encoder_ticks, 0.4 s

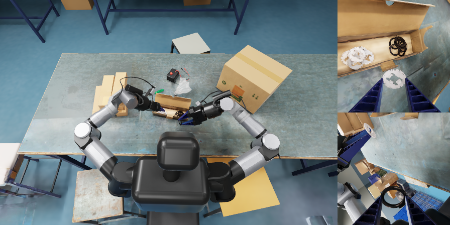R joints -66 -77 44 -103 -142 64 -39, 339 -57 181, -4 84 -53, -36 -51 -78, 37. L joints -80 71 -54 -99 111 61 61, 441 65 134, 22 -62 -75, -36 -77 53, 36. Camera -123 -6 1112, 49 2 -87, 2 -100 -2
1298,1171,2546,873,438,2772,1602,37,1139,2852,1430,926,3307,2740,2747,36

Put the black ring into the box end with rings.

1164,1179,2598,887,556,2845,1707,26,979,2699,1319,1094,3165,2891,2661,30
